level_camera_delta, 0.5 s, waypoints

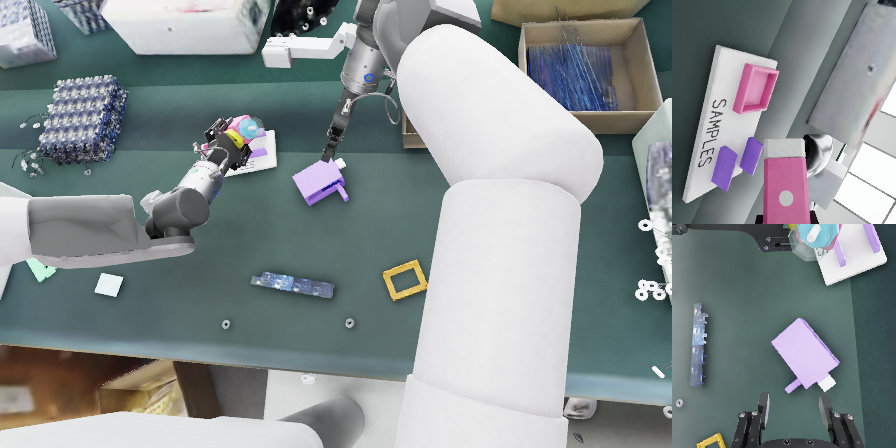R -120 597 368, -44 88 -21, 21 33 92, 48. L -315 619 429, 7 48 87, -39 -79 47, 42. Camera 737, -17 92 34, 98 18 0

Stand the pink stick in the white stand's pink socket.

R509513489530447491501 L443498510490463454487
